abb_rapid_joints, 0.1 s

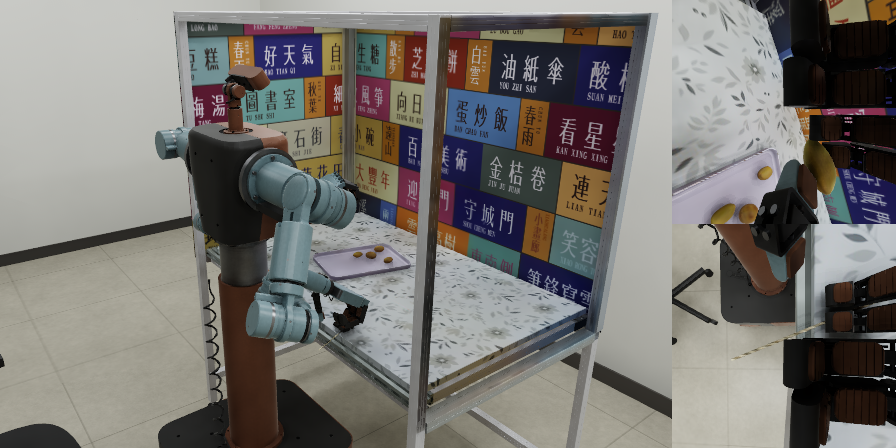R joints 63 -67 15 117 -78 -78 -96, 129 -256 24, -46 14 -88, -77 43 47, 38, tips -73 -73 108, -78 -120 115, -56 -132 113, -14 -81 62, 5 -92 52. L joints -89 -100 -89 81 -140 -41 -22, 536 184 173, 48 -13 -87, 87 0 49, 13, tips -69 84 97, -73 117 109, -43 108 98, -12 83 62, 8 92 53. Camera -723 -1440 851, 56 76 -34, 81 -59 0
T_ROB_R: MoveAbsJ [62.7,-66.6,15.1,116.9,-77.5,-77.9,-96.3], vmax, fine, tool0;
T_ROB_R: g_MoveTo 37.7;
T_ROB_R: Set_thumb [-73.1,-73.2,108.1];
T_ROB_R: Set_index [-78.1,-120.2,114.8];
T_ROB_R: Set_middle [-55.6,-132.0,112.8];
T_ROB_R: Set_ring [-14.1,-81.5,62.0];
T_ROB_R: Set_little [5.5,-91.7,52.4];
T_ROB_L: MoveAbsJ [-88.7,-99.7,-89.3,81.1,-140.4,-40.9,-22.0], vmax, fine, tool0;
T_ROB_L: g_MoveTo 13.5;
T_ROB_L: Set_thumb [-69.5,84.3,97.2];
T_ROB_L: Set_index [-72.8,116.8,109.0];
T_ROB_L: Set_middle [-43.3,108.1,97.8];
T_ROB_L: Set_ring [-12.1,82.6,61.6];
T_ROB_L: Set_little [8.3,91.6,52.7];

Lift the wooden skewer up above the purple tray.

T_ROB_R: MoveAbsJ [62.1,-68.6,15.5,116.0,-78.4,-80.4,-95.3], vmax, fine, tool0;
T_ROB_R: g_MoveTo 40.0;
T_ROB_R: Set_thumb [-72.4,-73.8,107.4];
T_ROB_R: Set_index [-78.2,-120.3,114.9];
T_ROB_R: Set_middle [-55.5,-131.7,112.7];
T_ROB_R: Set_ring [-14.1,-81.4,61.7];
T_ROB_R: Set_little [5.5,-91.9,52.8];
T_ROB_L: MoveAbsJ [-88.7,-99.7,-89.0,81.1,-140.3,-41.0,-22.0], vmax, fine, tool0;
T_ROB_L: g_MoveTo 11.4;
T_ROB_L: Set_thumb [-69.0,84.3,97.0];
T_ROB_L: Set_index [-72.7,116.6,108.9];
T_ROB_L: Set_middle [-43.1,107.4,97.3];
T_ROB_L: Set_ring [-12.1,82.3,61.0];
T_ROB_L: Set_little [8.3,91.7,52.9];
